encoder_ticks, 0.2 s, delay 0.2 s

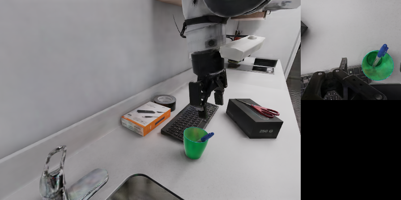R joints -7 6 3 -111 -5 105 10, 521 -57 168, -23 -5 -97, 21 97 -10, 82. Camera 448 341 374, 53 -74 -42, -82 -58 -1
1964,2113,2082,783,1993,3241,2165,82

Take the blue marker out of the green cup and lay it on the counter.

1952,2240,2076,956,2057,3097,2180,82
